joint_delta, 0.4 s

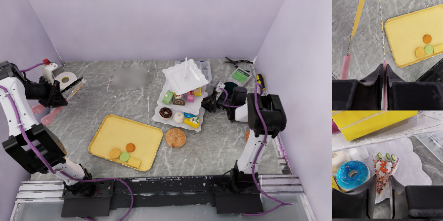R joints -6 111 40 45 -62 -23, 397 -200 65, 51 83 -21, 85 -52 0, 22. L joints 33 89 94 -86 43 63, 279 376 257, 46 -52 -72, -60 -78 17, 5. Camera -192 7 941, 52 -3 -85, -3 -100 2

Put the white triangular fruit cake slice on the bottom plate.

R521548495576528527478 L500500500500500500495
